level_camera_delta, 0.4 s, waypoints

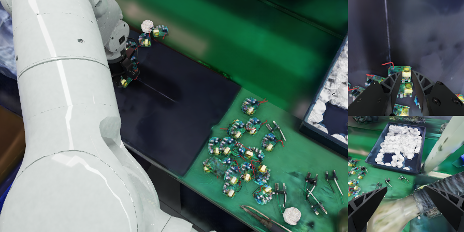R 556 576 12, 18 83 52, 94 1 -33, 89. L -169 784 439, 0 100 0, -55 0 -83, 30. Camera 805, 0 93 37, 100 0 0

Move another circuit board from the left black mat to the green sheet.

L503488500500501500470
